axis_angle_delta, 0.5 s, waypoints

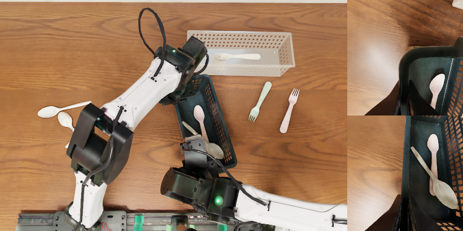R 170 -25 102, 63 15 -76, 24 -97 1, 9. L 353 18 88, 10 0 -100, 23 -97 2, 7. Camera 25 31 888, 32 -1 -95, 0 -100 1

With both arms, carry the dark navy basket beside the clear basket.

right position: 7.2 6.6 0.8; rotation: -0.04 -0.08 1.00 34.8; gripper: 0.0
left position: 1.5 16.8 1.6; rotation: 0.02 -0.06 1.00 35.0; gripper: 0.0
